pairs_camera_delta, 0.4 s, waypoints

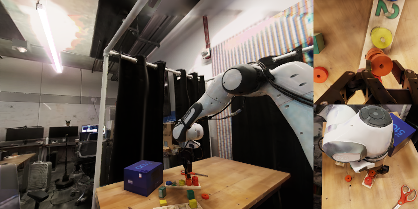R 191 431 780, 4 99 -14, -5 14 99, 35. Camera 392, -4 -99 14

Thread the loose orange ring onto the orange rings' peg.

position x=+2 y=-1 z=-3 rotation rx=-0.5 ry=+0.1 rz=-0.1 grip=-35
